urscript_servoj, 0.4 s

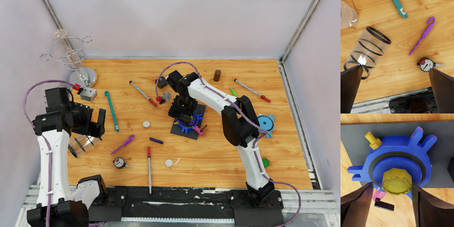R joints 38 128 108 -65 -4 -34, 338 -49 56, 0 11 -99, 95 -32 -3, 55. L joints 14 57 62 -63 16 25, 218 325 204, 55 -15 -82, -26 -97 1, 93. Camera -163 7 962, 50 3 -86, 2 -100 -2
servoj([0.6614, 2.2336, 1.8853, -1.1401, -0.0781, -0.5917]) # right
rq_move(105) # right
servoj([0.2512, 0.9961, 1.0819, -1.1049, 0.2827, 0.4402]) # left
rq_move(0) # left

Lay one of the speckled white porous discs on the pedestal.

servoj([0.7215, 2.1105, 1.9230, -1.2389, -0.1269, -0.6815]) # right
rq_move(107) # right
